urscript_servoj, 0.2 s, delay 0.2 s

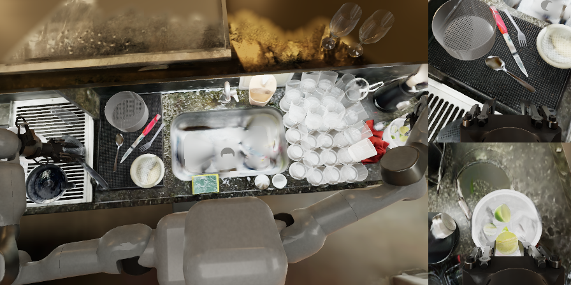R joints 66 26 -152 34 -153 -30 59, 354 -869 315, -3 -29 -96, -99 15 -2, 42. L joints 27 6 3 -84 -26 15 87, 356 521 366, 11 -37 -92, -90 -43 7, 45. Camera 111 -14 1377, 23 -2 -97, -8 -100 0
servoj([1.1526, 0.4577, -2.6613, 0.6013, -2.6693, -0.5225, 1.0319]) # right
rq_move(136) # right
servoj([0.4795, 0.1129, 0.0550, -1.4674, -0.4486, 0.2624, 1.5182]) # left
rq_move(127) # left

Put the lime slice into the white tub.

servoj([1.1249, 0.4463, -2.6565, 0.6053, -2.6688, -0.4861, 1.0000]) # right
rq_move(143) # right
